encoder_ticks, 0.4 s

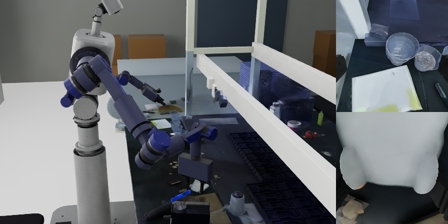R joints -42 48 36 -96 53 88 -7, 427 -354 -14, 1 1 -100, 76 -64 0, 61. L joints 95 88 -75 -129 14 61 -15, 378 424 131, 78 -1 -62, 0 -100 2, 82. Camera 122 -1766 869, 12 93 -34, 99 -13 0
1569,2599,2452,954,2647,3050,1968,61,3133,3048,1196,583,2207,2747,1877,82

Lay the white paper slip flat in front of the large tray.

1588,2587,2458,922,2668,3081,1983,53,3133,3048,1196,583,2207,2747,1877,81
